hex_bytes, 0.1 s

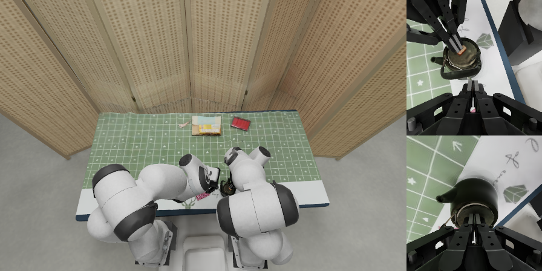R 168 1173 338, -37 90 -24, 51 -1 -86, 2. L 72 1141 323, 46 88 -12, -23 -1 -97, 1. Camera 1261, 0 87 49, 100 0 0

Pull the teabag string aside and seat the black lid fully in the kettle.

80680080C800800800FFF7DE7EC8378408067A0AB4
